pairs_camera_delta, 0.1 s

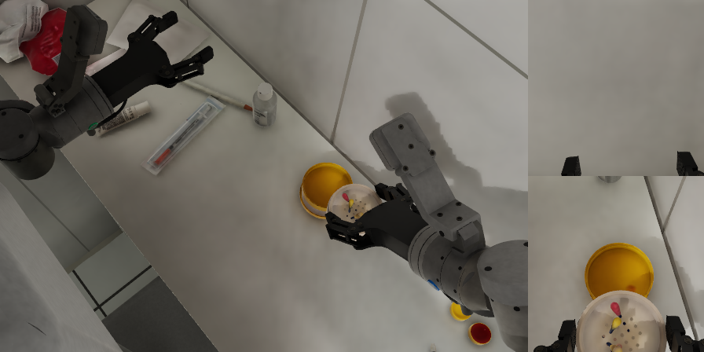R 116 37 653, -36 -24 90, 86 -46 22, 67. L -103 -188 716, 76 -59 28, 65 68 -32, 72. Camera 699, 0 -43 -90

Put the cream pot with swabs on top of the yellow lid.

R: position x=-2 y=-4 z=+0 rotation rx=+0.1 ry=+0.1 rz=+0.0 grip=-10 | L: position x=+0 y=+0 z=+0 rotation rx=+0.1 ry=+0.0 rz=-0.1 grip=+1
